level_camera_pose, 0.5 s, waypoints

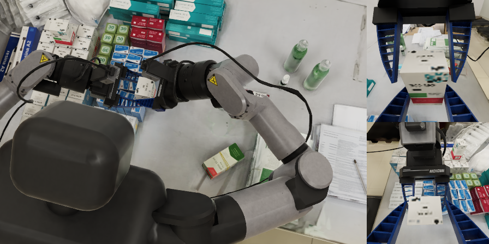R -103 1085 420, -75 64 17, 21 -1 98, 70. L -105 1129 418, 93 30 -20, -21 0 -98, 50. Camera 1338, 0 96 29, 100 0 0
R474771355425564517521499598070 L474782354593530480479500402050

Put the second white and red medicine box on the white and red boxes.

R482765353429566525533500594075 L462783358595531496496500400008
